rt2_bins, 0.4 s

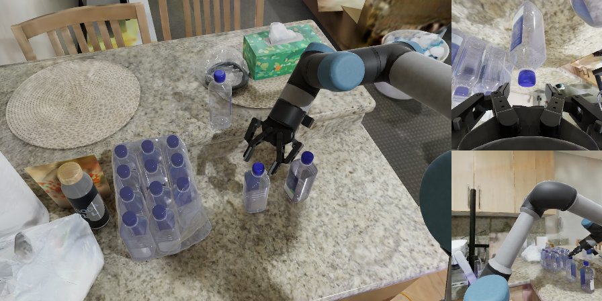R 622 75 192, -23 74 -64, -96 -30 0, 60. Camera 262 420 857, 52 -35 -78, -57 -82 0

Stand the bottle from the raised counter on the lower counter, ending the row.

0 172 89 184 124 127 60 76
